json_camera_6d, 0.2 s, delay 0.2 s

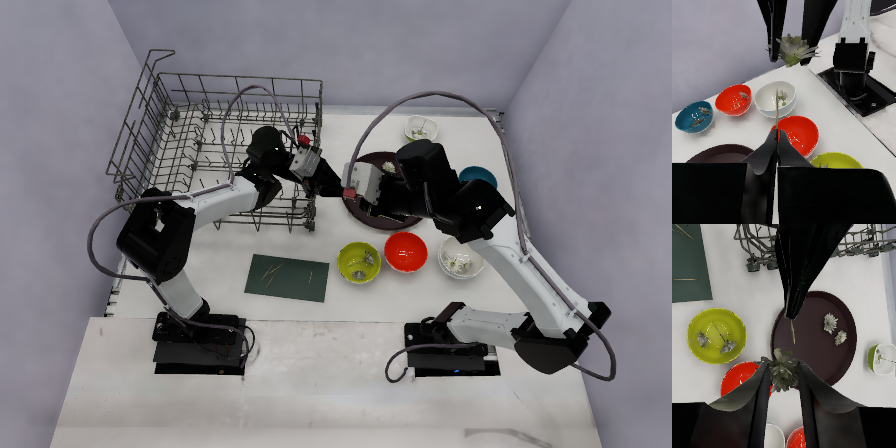R 76 -48 766, -61 -11 78, 23 -97 4, 23. L 33 -66 824, 92 34 -21, -38 90 -22, 0. Camera 976, 2 -47 -88
{"right": {"position": [0.076, -0.048, 0.766], "rotation": [-0.757, -0.206, -0.621, 0.229, -0.972, 0.043], "gripper": 0.023}, "left": {"position": [0.033, -0.066, 0.824], "rotation": [-0.108, -0.285, -0.952, -0.382, 0.896, -0.225], "gripper": 0.000}}

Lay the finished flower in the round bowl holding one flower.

{"right": {"position": [0.071, -0.062, 0.743], "rotation": [-0.696, -0.178, -0.695, 0.252, -0.968, -0.004], "gripper": 0.017}, "left": {"position": [0.030, -0.076, 0.804], "rotation": [-0.168, -0.199, -0.965, -0.397, 0.910, -0.119], "gripper": 0.000}}
